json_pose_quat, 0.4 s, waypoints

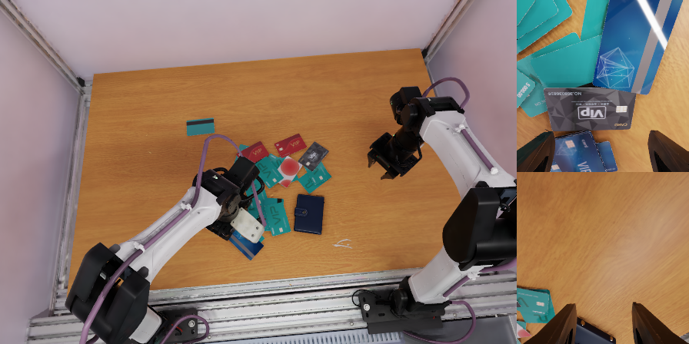R 328 -292 93, -11 14 -98, -81 -58 1, 37. L 240 101 63, -1 -1 -100, -81 59 1, 67. Camera 68 32 864, 34 -1 -94, -9 -100 -2
{"right": {"position": [0.328, -0.292, 0.093], "rotation": [0.039, -0.885, 0.457, 0.082], "gripper": 0.037}, "left": {"position": [0.240, 0.101, 0.063], "rotation": [0.008, 0.453, -0.891, 0.001], "gripper": 0.067}}

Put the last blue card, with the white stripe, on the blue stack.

{"left": {"position": [0.204, 0.081, 0.055], "rotation": [0.001, 0.394, -0.919, 0.003]}}
